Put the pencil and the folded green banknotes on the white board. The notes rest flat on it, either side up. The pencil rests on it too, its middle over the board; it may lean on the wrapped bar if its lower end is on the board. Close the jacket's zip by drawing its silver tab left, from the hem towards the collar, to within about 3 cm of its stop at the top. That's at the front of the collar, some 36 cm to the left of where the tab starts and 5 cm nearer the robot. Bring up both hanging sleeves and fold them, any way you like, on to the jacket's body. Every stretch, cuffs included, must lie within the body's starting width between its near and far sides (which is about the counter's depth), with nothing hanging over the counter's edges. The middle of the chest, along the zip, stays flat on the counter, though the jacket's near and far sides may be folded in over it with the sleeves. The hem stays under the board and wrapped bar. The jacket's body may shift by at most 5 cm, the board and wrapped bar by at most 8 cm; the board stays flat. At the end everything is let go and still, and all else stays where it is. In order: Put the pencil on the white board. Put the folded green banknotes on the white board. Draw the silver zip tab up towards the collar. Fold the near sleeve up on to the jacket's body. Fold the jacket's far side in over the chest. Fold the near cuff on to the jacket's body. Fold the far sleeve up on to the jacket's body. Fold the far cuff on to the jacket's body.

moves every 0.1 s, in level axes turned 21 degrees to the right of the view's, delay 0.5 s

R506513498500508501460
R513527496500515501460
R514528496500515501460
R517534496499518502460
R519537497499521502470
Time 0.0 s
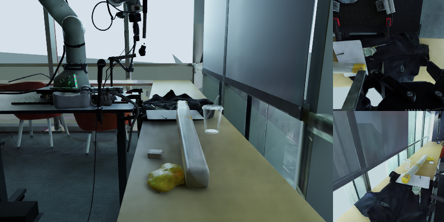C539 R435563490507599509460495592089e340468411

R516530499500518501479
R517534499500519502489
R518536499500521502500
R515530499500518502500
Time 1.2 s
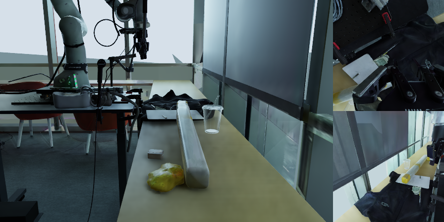C539 R446588486505600505509495599035e358463426

R519529501500517502500
R521533502500519502500
R523536502500521502500
R520530502500517502500
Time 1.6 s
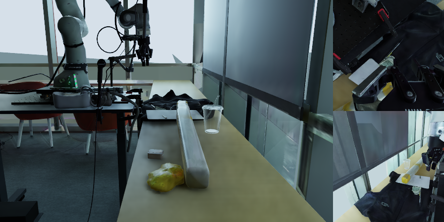C539 R450598484505600503527496596035e369462431

R520535502501519502500
R522538502501521502500
R520531501500518502500
R521535500500519502500
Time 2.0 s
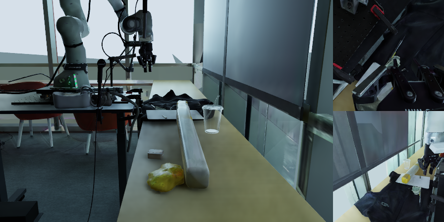C539 R455607482504600501545497589035e381463434

R523539500500521502500
R520532501500517501500
R515538502500513501500
R511542503500511501500
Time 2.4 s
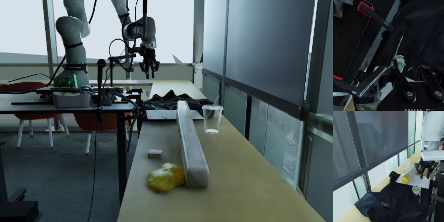C539 R459617481503600500561498579035e395466435

R509542502500509501500
R506540502500506500500
R505536502500503500500
R504530503
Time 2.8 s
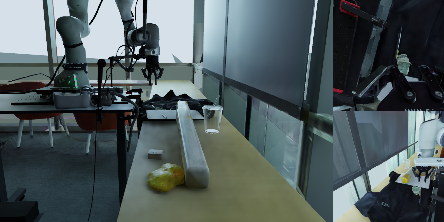C539 R464627479501600500575500566035e407472437

R504524503
R504519503
R504515502
R504512502
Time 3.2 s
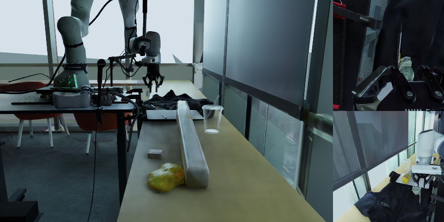C539 R464639479499600500580501560035e417479440

R505511502
R505511502
R504511501
R504509501
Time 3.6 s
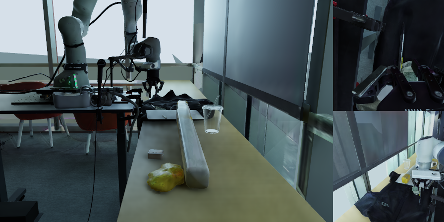C539 R464645479498600500580501560035e422483443

R504506502
R505503502
R506501502
R506500502
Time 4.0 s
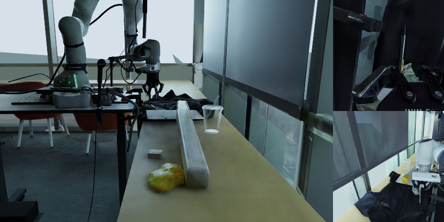C539 R463648479498600500580501560035e423485444

R505500502
R504501501
R502501501
hold
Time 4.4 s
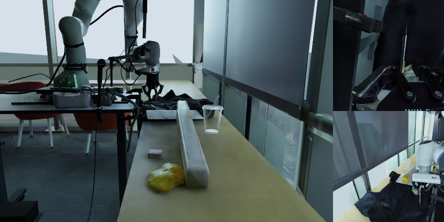C539 R463650479498600500580501560035e424486445

hold
hold
hold
hold
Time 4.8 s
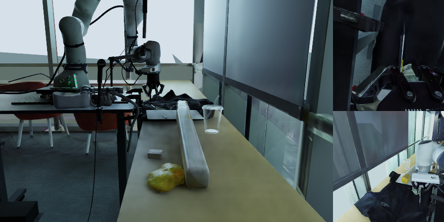C539 R464650479499600500580500559035e424486446

R500509500500501500500
R499517500500502500500
R499523500500503500500
R499519500
R500518501
R501515501500502500500
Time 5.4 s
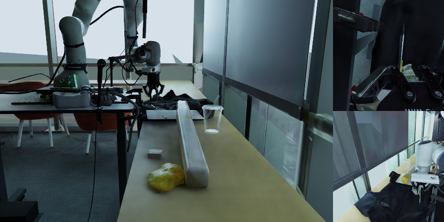C539 R465650479500600500581500559035e425487446

R501513501
R501512501
R501511501500502500500
R501510501
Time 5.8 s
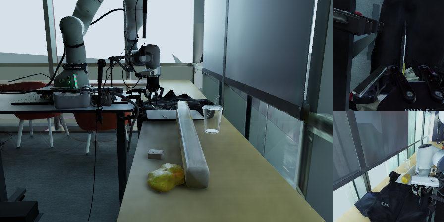C539 R464655479500600500582500557035e427490449

R500510501
R500508501
R500505501
R500503501
